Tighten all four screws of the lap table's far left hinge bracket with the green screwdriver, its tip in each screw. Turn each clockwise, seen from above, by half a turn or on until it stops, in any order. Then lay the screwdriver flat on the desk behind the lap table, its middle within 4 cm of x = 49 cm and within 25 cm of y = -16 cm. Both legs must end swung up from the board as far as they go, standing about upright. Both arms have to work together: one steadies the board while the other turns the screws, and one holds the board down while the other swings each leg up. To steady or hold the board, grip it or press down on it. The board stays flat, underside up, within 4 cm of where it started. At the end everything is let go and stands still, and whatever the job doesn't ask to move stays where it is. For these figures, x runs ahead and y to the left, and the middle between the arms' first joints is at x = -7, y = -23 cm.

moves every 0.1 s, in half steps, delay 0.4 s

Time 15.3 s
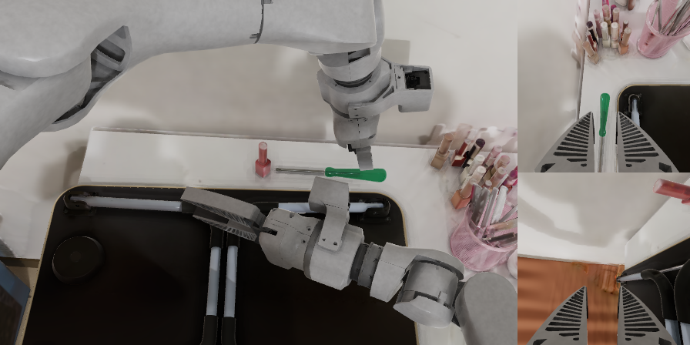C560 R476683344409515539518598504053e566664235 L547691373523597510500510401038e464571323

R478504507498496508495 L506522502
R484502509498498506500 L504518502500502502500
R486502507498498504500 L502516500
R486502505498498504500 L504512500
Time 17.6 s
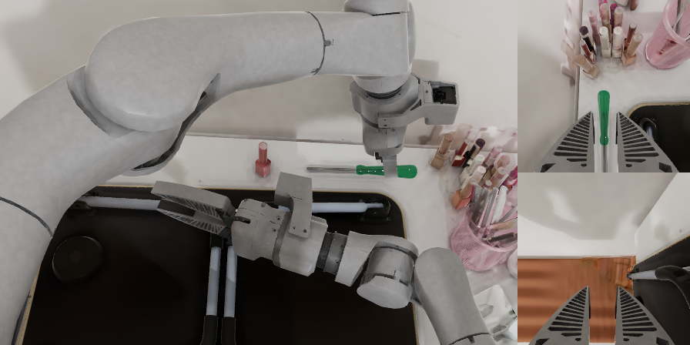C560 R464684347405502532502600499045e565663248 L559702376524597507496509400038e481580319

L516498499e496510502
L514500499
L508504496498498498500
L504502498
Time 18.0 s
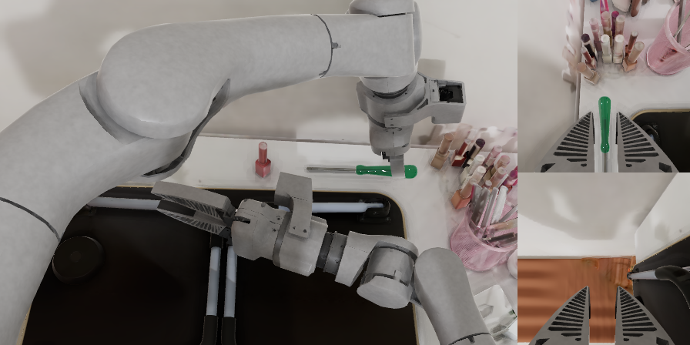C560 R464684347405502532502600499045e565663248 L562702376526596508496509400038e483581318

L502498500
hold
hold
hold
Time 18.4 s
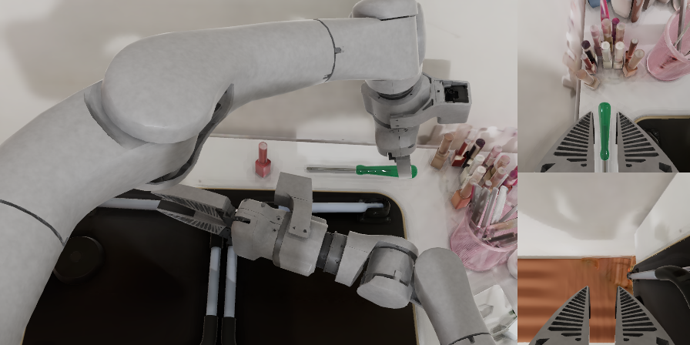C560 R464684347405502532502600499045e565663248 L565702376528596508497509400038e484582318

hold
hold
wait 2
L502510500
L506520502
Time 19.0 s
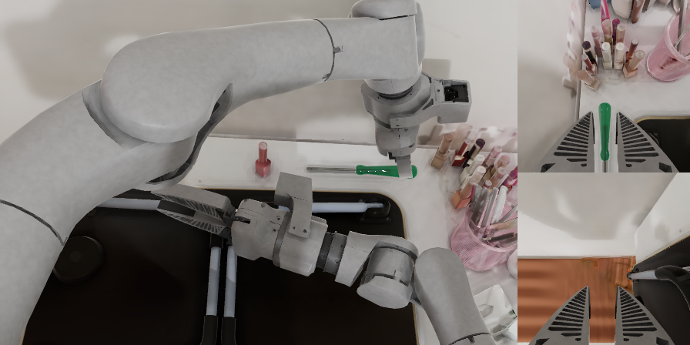C560 R464684347405502532502600499045e565663248 L565701376528596508497509400038e483583318

L506518502
L504516500
L504516500
L504518500
L502512500
L502512500
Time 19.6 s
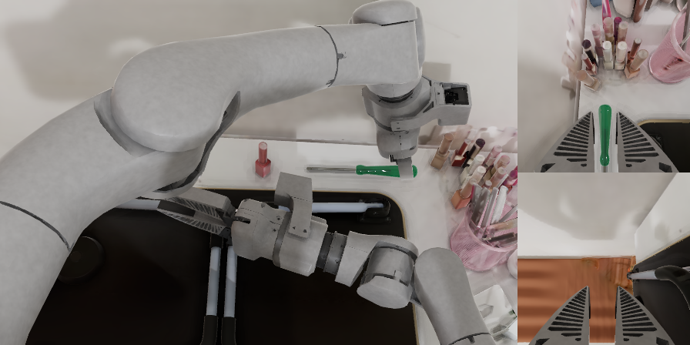C560 R464684347405502532502600499045e565663248 L566704376529596508498509400038e486584317

L502512502
L502512502
L502512500
L502512500
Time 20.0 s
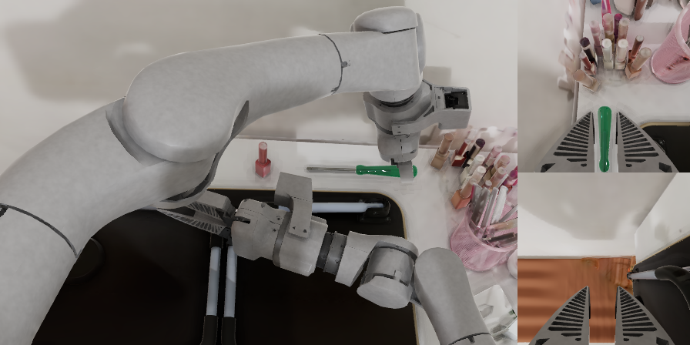C560 R464684347405502532502600499045e565663248 L567706376529596508498509400038e488586316

L500508500500502500462
L498504500500502500462e496508502
L498502500500502502477
L498504498500500502478
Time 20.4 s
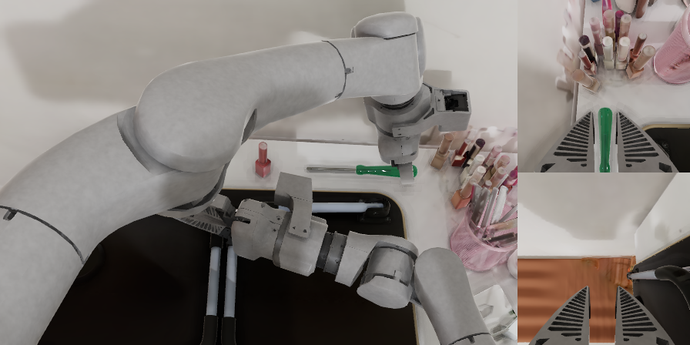C560 R464684347405502532502600499045e565663248 L567708376529596508498509400038e489588315

L498502500500500500478e496504502
hold
L496502500
hold
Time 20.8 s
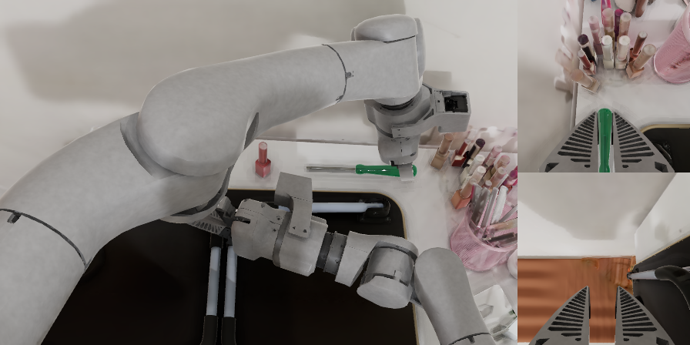C560 R464684347405502532502600499045e565663248 L567708376529596507497508400023e490589314

hold
R500496500 L502472500
R500492500 L504442500500498500490
R500490500 L506442504
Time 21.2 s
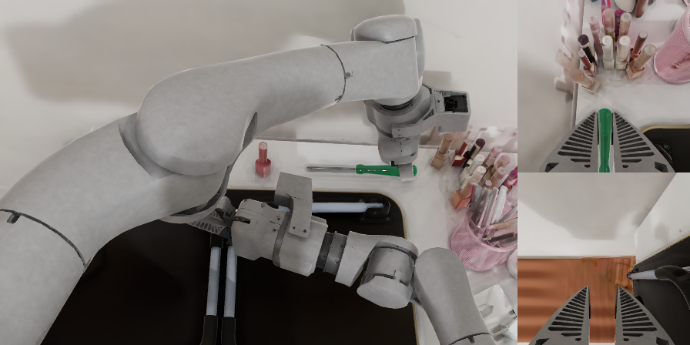C560 R464684347405502532502600499045e565663248 L567708377529595507497509400023e489588315

R500488500 L504438506502494500490
R500492498 L504428504502488500490
R500494496 L504418506502488500490
R500494496 L490420507500486500490
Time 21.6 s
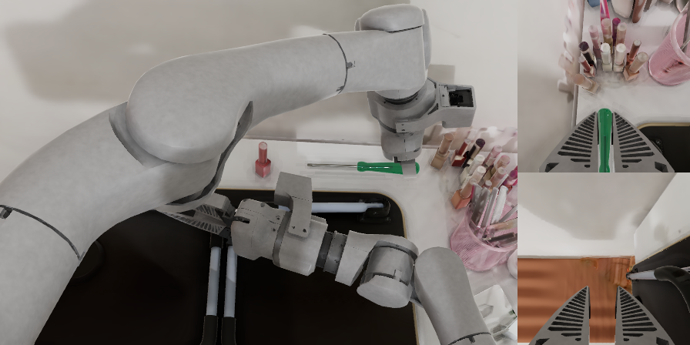C560 R464685347405503532503600499045e565663248 L567703376528596507497508400023e487585316

R500494496 L482420507500486498490e457466517
R498496498 L476424507502486498490e455470517
L452454509502488500490
L434474506500492500490
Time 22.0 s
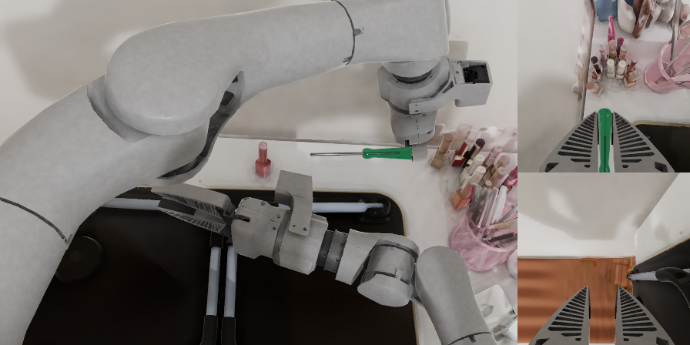C560 R464684347405503532503600499045e565663248 L567690376527596509504508400023e484578318

L424484508500492500490
Re510500501 L424492506500494498490
Re510500501 L424500504498494498490
R502504504 L422504503498494500490e426494506
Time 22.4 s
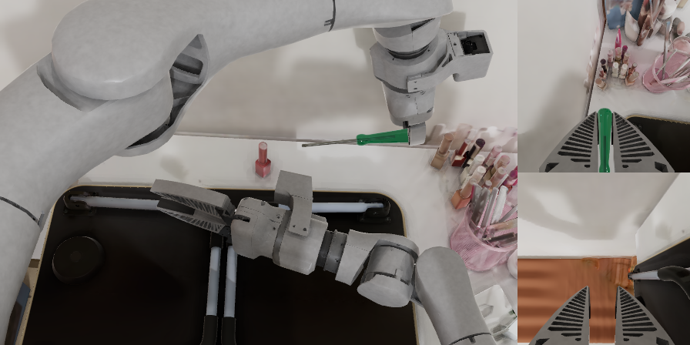C560 R464683347405503532502600499045e565663248 L561679376527596511513508401023e474573321

L424504504e428488502
L422500509500496498490
L426496510500494498490
L426498506500494498490
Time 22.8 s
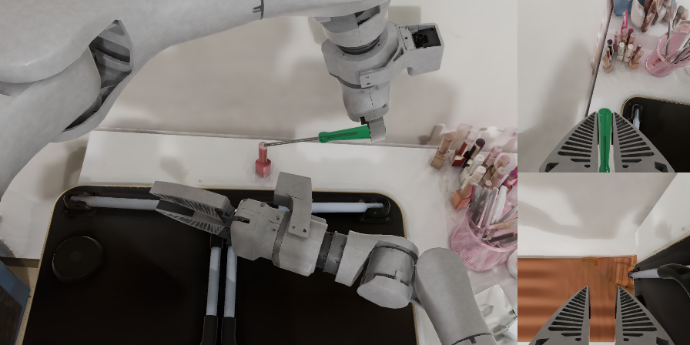C560 R464684346405502532502600499045e566663247 L546679376526596512517507402023e458573324

L426500502500494498490e435480488
L424502502e437476486
L429492512502488498490
L430492506500482498490
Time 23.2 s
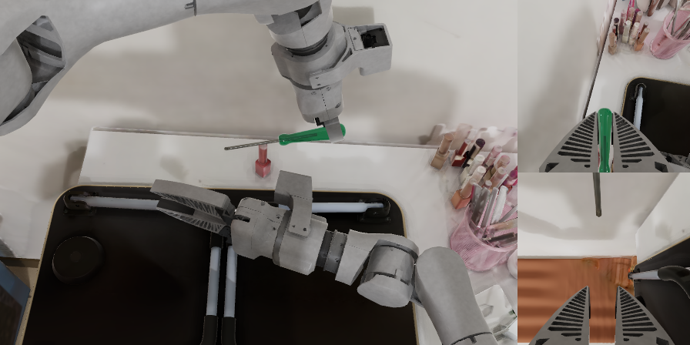C560 R464684347405503532502600499045e566663248 L531680377525596512520507402023e445572324

L430500498498480498490
L432504494496472498490
L433504492496464498490e453506481
L437510486494462500490e461502482
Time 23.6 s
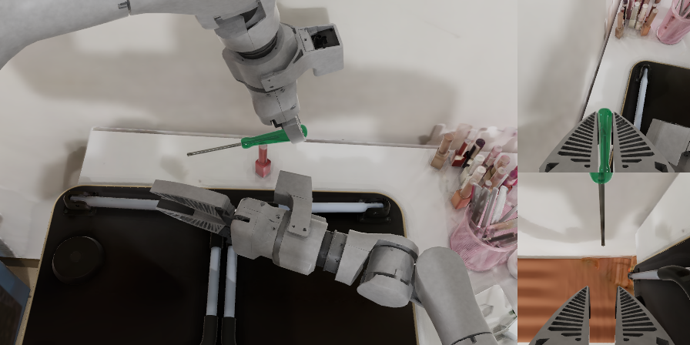C560 R464684347405503532502600499045e566663248 L518681377525596512524506403023e434570322

L444498497498462500490
L452494501498462500490
L450504493496462500490
L472500502500478498490e485474489
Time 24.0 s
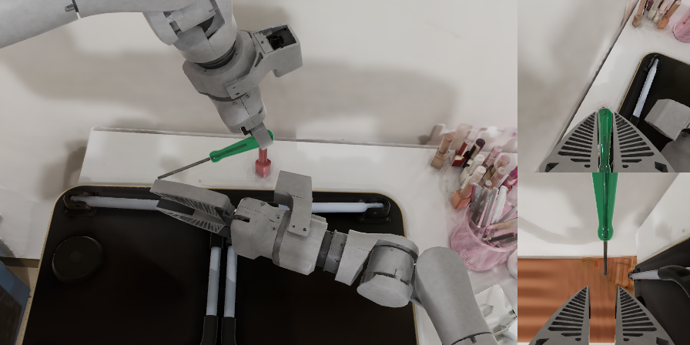C560 R464683347405502532502600499045e566663248 L502682375523596514545503411023e423573318

L476498503500480498490e489466489
L482480509502476498490
L479484509502476498490
L488492505502486498490
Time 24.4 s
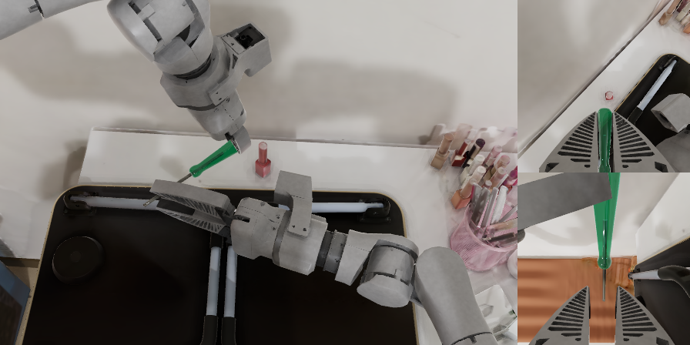C560 R464683347405502532502600499045e566663248 L492683373518597516565500424022e417574316

L490494503502488500490
L490494501500486500490e498482494
L490494503500488498490e498480494
L492488508502488498490
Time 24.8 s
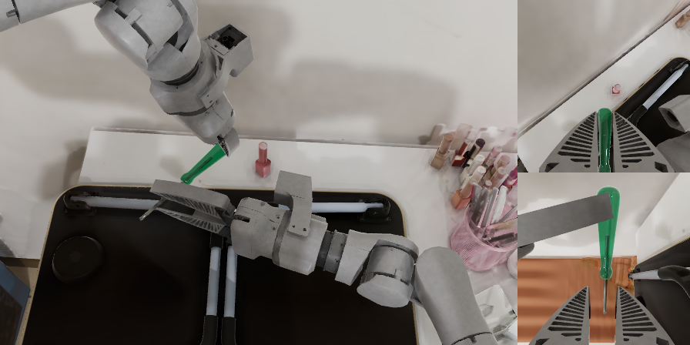C560 R464683347405502532502600499045e566663248 L488683372517597518575500434022e415570314

L494490504502488498490
L492494502500488498490
L494494500500490498490
L496494504
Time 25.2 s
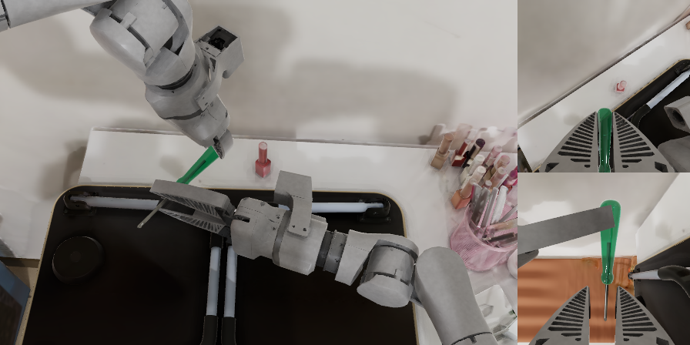C560 R464683347405502532502600499045e566663248 L485683371515597519580499440022e414568313

L500494504e502488500
R500500500500500500460 L502496504e504490500
R500500500500500500460 L506490506
R500500500500500500475 L506492506
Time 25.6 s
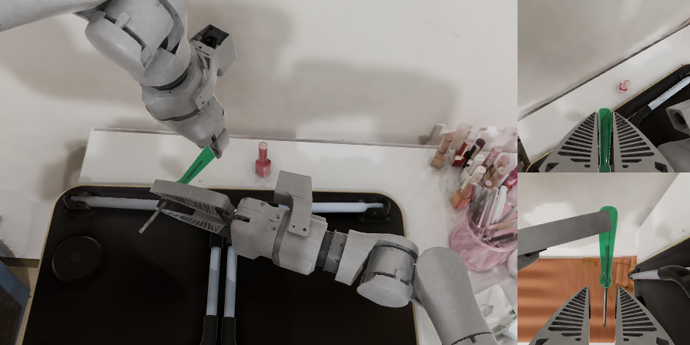C560 R464683347405502532502600499045e566663248 L483683371514597519584499445022e413567312

R500498498500500500495 L502496502
hold
hold
hold
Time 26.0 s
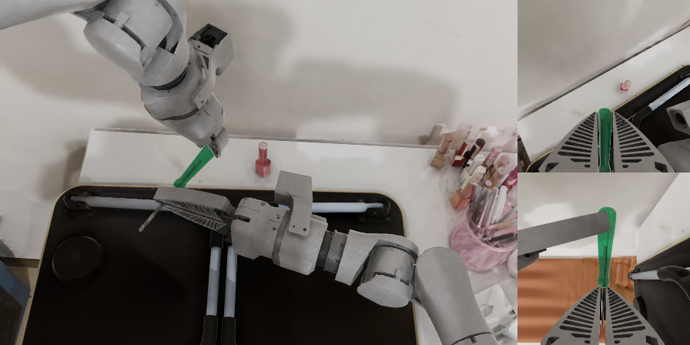C560 R464684347405502532502600499005e566663248 L483683371514597520584499446022e413566312

hold
hold
hold
hold
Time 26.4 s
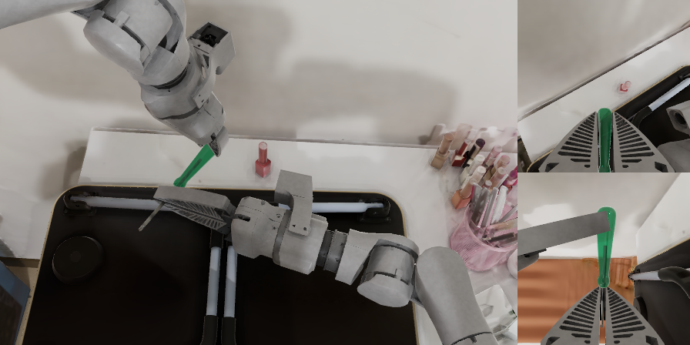C560 R464683347405502532502600499005e566663248 L483682371514597520584499446022e413566311

hold
L500500500500500500538
L500500500500500500538
L500502500500500500533
L500502498500500502507
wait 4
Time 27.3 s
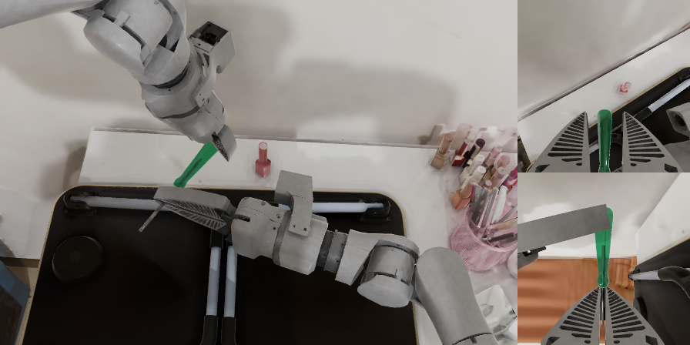C560 R464683347405503532502600499005e566663247 L483682372514597520584499446057e413566311

hold
R500502500523496489496 L496478500496526504500
R500502500547492477496 L494454500494550508500
R507498510558494473496 L486442499495560512500
R507496512558494473496 L483446487493560514500
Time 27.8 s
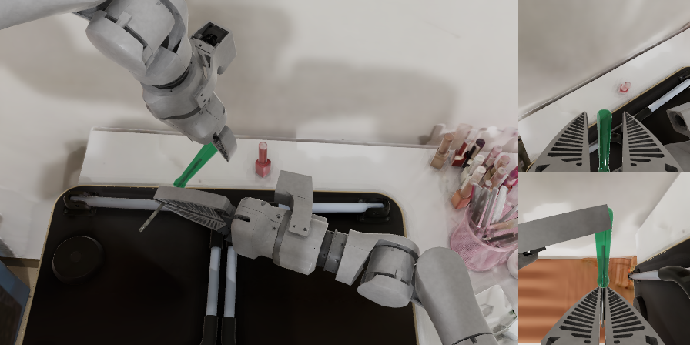C560 R464683347405503532502600499005e566663247 L483682372514597520584499446057e413566312

R507496510558494473496 L478454471491558515500e526436492
R507496512558492473496 L478442473493564514500e527408480
R507496510560492472496 L476430467493574514500e524396469
R507494510560494472496 L474424461493582516500e522394461
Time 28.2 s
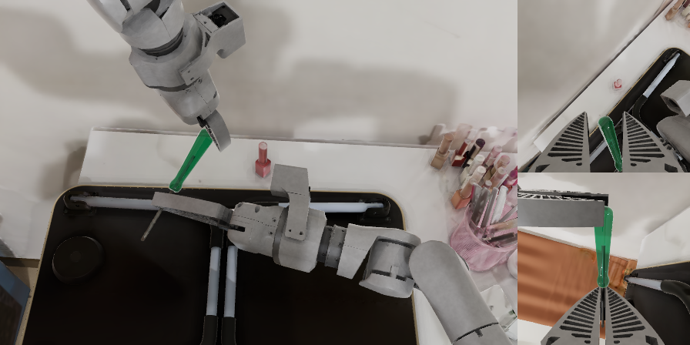C560 R464685346404507528516594529005e572663249 L483674372514598513563502422057e417562313

R507492510560494472496 L465426448493588518500e513402455
R504494508560492472496 L460430440493588518500e505414452
R504494508560492472496 L462442440495580516500e495432454
R504492508558492473496e522494497 L473456449497568512500
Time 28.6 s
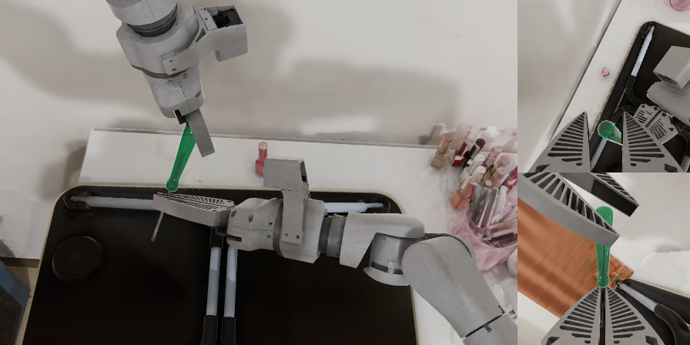C560 R464686346405515527529571564005e579662249 L481669368511599505535501406057e420551311

R504492508558492473496e520494497 L475474449497562510500
R500492504559492475496 L473484445495562510500
R502492504535494486496 L484490467496536506460
R504490506514498495496 L496494492500512502460e505484490
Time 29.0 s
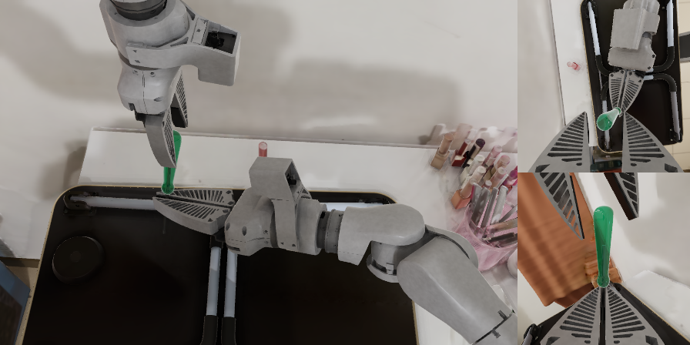C560 R465686347407522529536533588005e586660249 L475659356499600496481496402057e421538303

R502496506 L498498504502502500460e508488496
R500496504 L500496502502500500476
R500496504 L500498502500500500477
R500496504 L500498502500500500477
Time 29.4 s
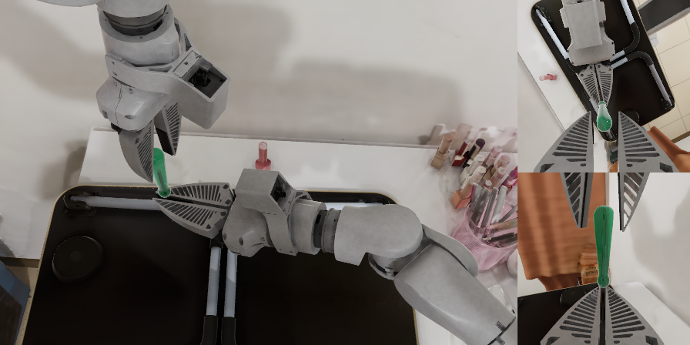C560 R465685348409526532534501594005e589659249 L471657347493600495452492413032e419534299

R500496504
hold
hold
hold
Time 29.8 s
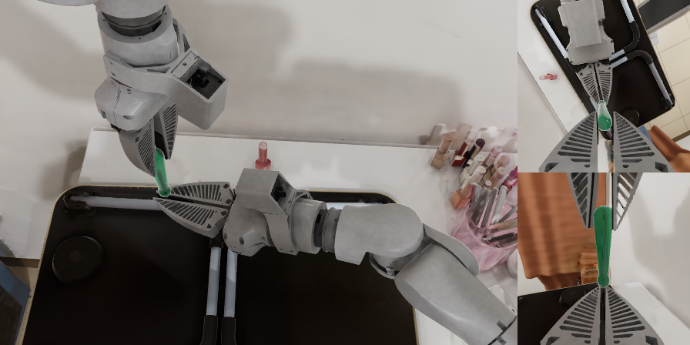C560 R465685348409526532534500594005e589659249 L471657347492600495451492413024e420533298

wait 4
R500500500500500500522
R500500500500500500522
R500500500500500500518
R502504500
R502504500
hold
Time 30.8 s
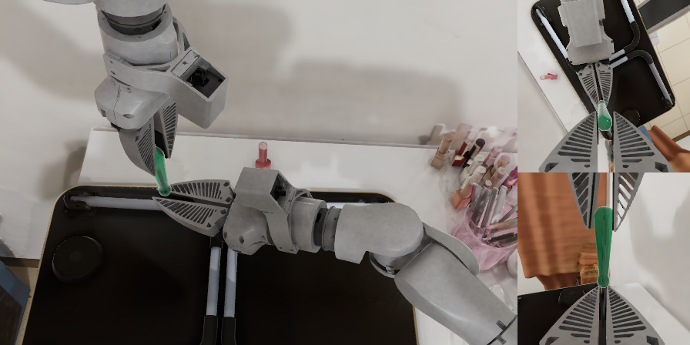C560 R465685349409526533534499594015e589659249 L471657347492600495451492413024e420532298

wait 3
R539496488
R577488475498502498500
R588510467493506486493 L482496503502470500490
R584542463487510477493 L464494504504440500490e501482484
R580558467484512473489 L456490509504436502490e503480484
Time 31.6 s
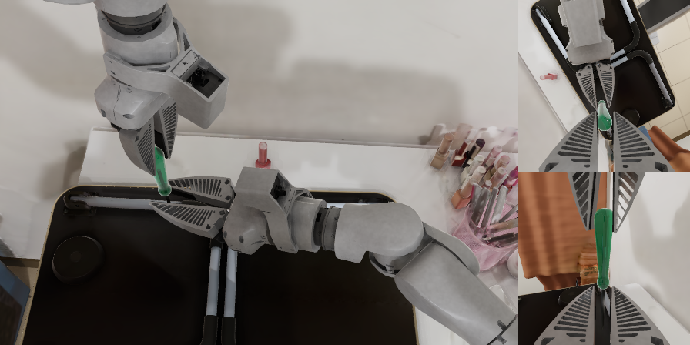C560 R467684349409526533534499594025e591659248 L471656347492600495451492413024e420532298

R576562469484512471494 L461482514504446504490
R572562472486514471493 L463480516504446502490
R572562472486514471500e517490475 L461480514504442502490
R564560470487510477492e511492475 L457478515504438502490
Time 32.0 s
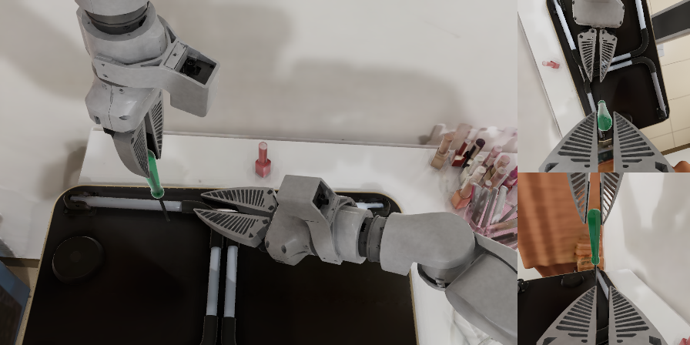C560 R484687345414536537539499592016e601654242 L467656347494600494474492404024e419531297

R556558473489508483500 L455480513502436500490
R543552479495506490500 L452486509502434500490
R533546482 L452490509502432502490e494502496
R519530487 L450500507500432502490e518480495
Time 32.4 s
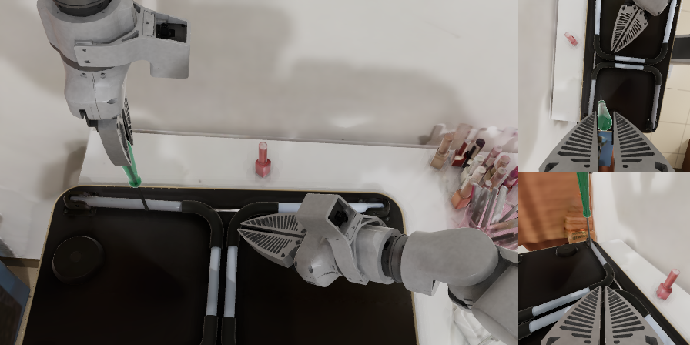C560 R499699340427555540547499588002e607651237 L459652350496600494513494401024e418530295

R512518493 L449498517504434502490
R506510496 L451502523506436502490
R506508498 L449512519504438502490e526478494
R504506498 L453522517504444504490e536474498
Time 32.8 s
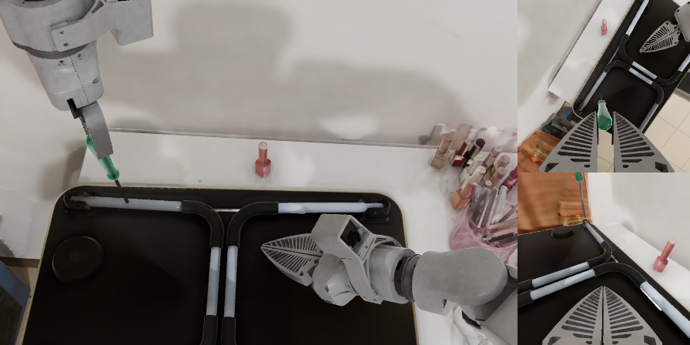C560 R506707337432561541550498586000e609649233 L452650351499600493551494414024e415532294

R504506498 L462518530508450504490
R504506498 L471520522506458502490
R506508498 L469526516504462502490
R506506498 L477524511504470502490
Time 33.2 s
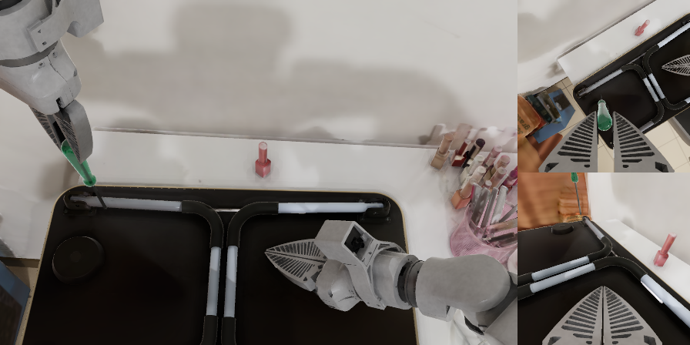C560 R507709336432561541550499586000e610649231 L441654351503600493586494450024e419529294

R504506498 L479520509502476502490
R504506498 L490510505502488500490e484510499
R504506498 L494504502e482510499
R504506498 L502502498
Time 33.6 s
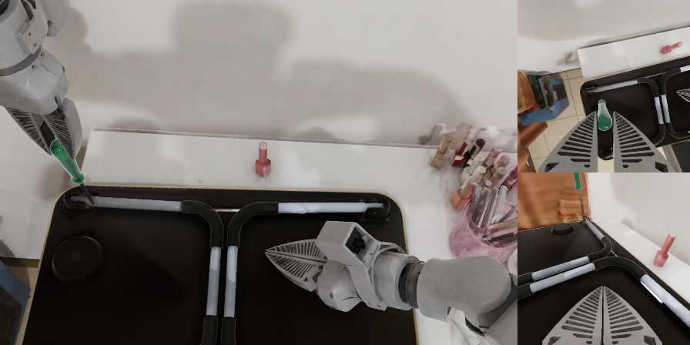C560 R507709336432560541550498586000e610649231 L435659354504600497597495477024e422527294

R504506498 L502504494
R504506498 L502504494
R504506498 L502502494
R504506498
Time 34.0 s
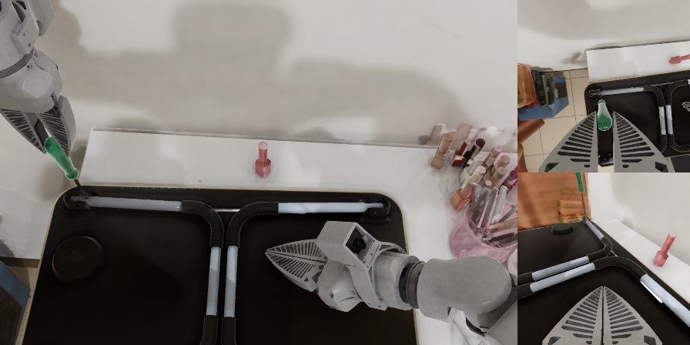C560 R508709336432560541550498586000e610648231 L433660355504600499599496485024e421528294

R504506498
R504506498
R504506498
R504506498
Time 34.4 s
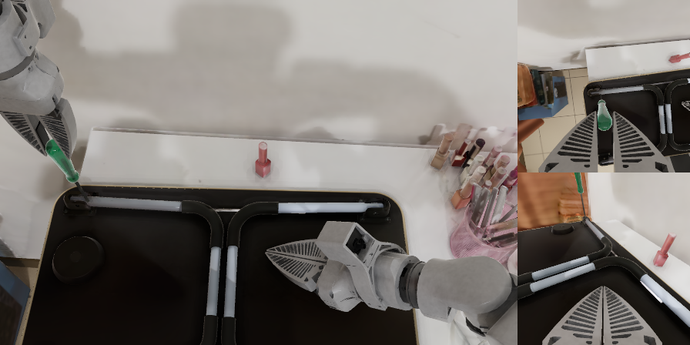C560 R508709336432560541550498586000e610648231 L433661355504600498599496485024e421528294

R504506498
R504506498
R504506498 L498500498496500500490
R504506498 L496500496494500500490
R504506498 L496502498
R504506498 L500504500e484514503
R504506498 L500508502e478518503
R504506498 L498516498
R504506498 L498516498
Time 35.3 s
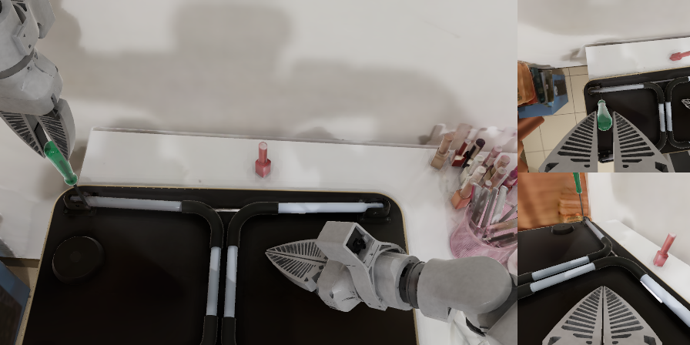C560 R508709336432560541550498586000e610648231 L432661354504600496599496485024e421529295

R504506498 L498514502
R504506498 L496514504
R504506498 L496510504e484516503
R504506498 L496510504e482516503
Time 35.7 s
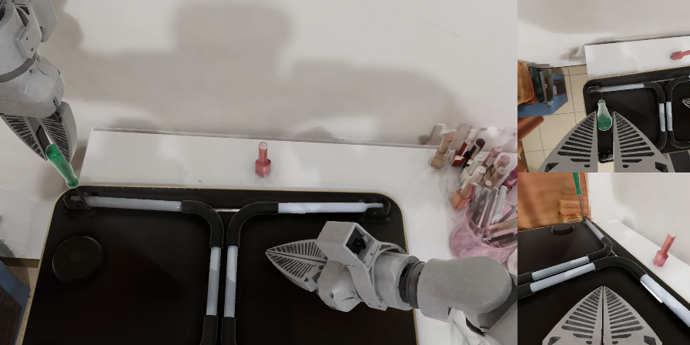C560 R508709336432560541550498586000e610648231 L433662354504600496599496485024e419531296

R504506498 L498512498
R504506498 L498508498
R504506498 L496504502
R504506498 L496502502
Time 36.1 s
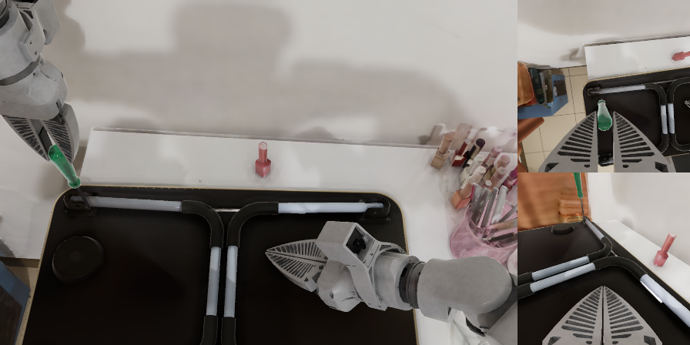C560 R508709336432560541550498586000e610648231 L433664354504600496599496485024e417532296

R504506498 L496500502
R504506498 L496500504
R504506498 L496500504
R504506498 L496500502
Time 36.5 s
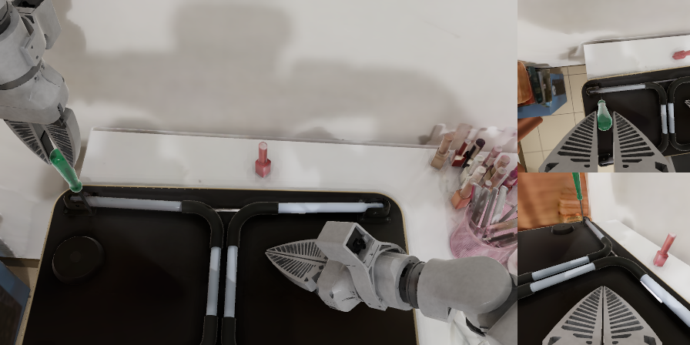C560 R508709336432560541550498586000e610648231 L433666354504600496599495485024e416534296

R504506498
R504506498
R504506498
R504506498
R504506498
R504506498
R504506498
R504506498
R504506498 L500502502
R504506498
R504506498
R504506498 L502502500
R504506498
R504506498 L500504500
R504506498 Le492510502
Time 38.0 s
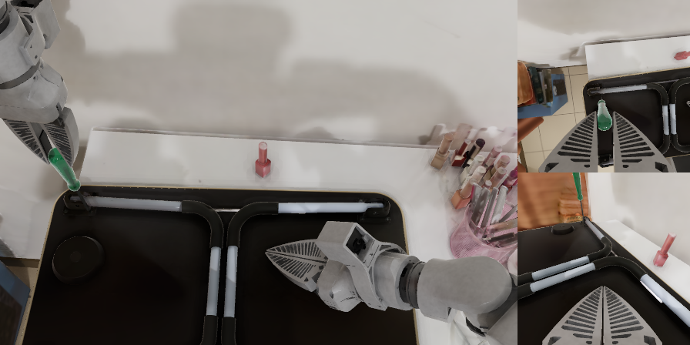C560 R508709336432560541550498586000e610648231 L432666354504600496599496485024e416534297

R504506498
R504506498
R504506498
R504506498 L500502500
R504506498
R504506498
R504506498
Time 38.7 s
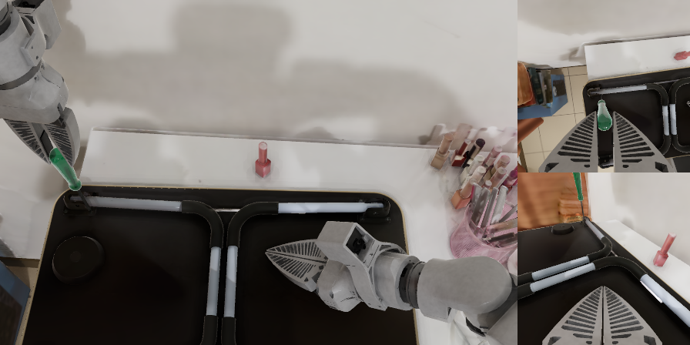C560 R508709336432560541550498586000e610648231 L432666355504600496599496485024e415535297

R504506498 L502502500
R504506498
R504506498
R504506498
R504506498
R504506498 L500502500
R504506498 L500502500
R504506498 L500504500
R504506498 L500504498
R504506498 L500504498
R504506498 L500504500
R504506498 L500506500
R504506498 L500506498e492510502
R504506498 L500504498
R504506498 L500506496
R504506498 L500506496
R504506498 L500504496
R504506498 L498504496
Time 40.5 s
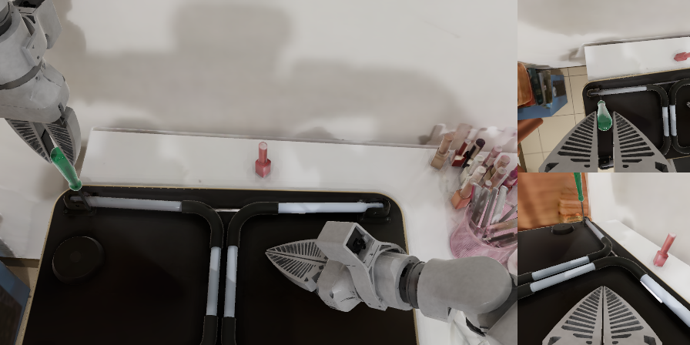C560 R508709336432560541550498586000e610648231 L433666355504600496599496485024e415536297

R504506498 L498506496
R504506498 L500506496
R504506498 L500504496
R504506498 L498504496
R504506498 L498504496
R504506498 L498504496
R504506498 L498506496
R504506498 L500502496
R504506498 L498498496
R504506498 L498494496
R504506498 L500490496
R504506498 L500492498498502500490
R504506498 L500496500500504500490
R504506498 L500500500500506500490
R504506498 L500504500
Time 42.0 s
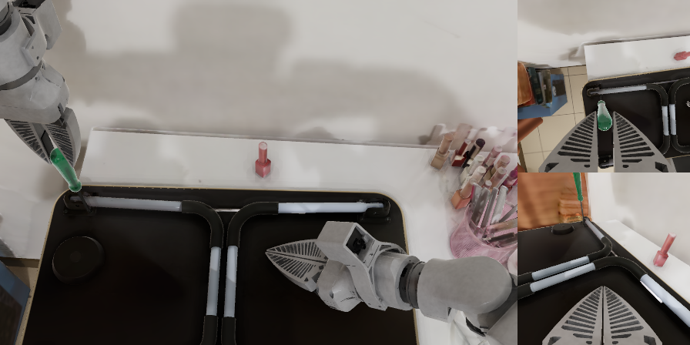C560 R508709336432560541550498586000e610648231 L433666354504600496599495485024e414536297

R504506498 L502504498
R504506498
R504506498
R504506498
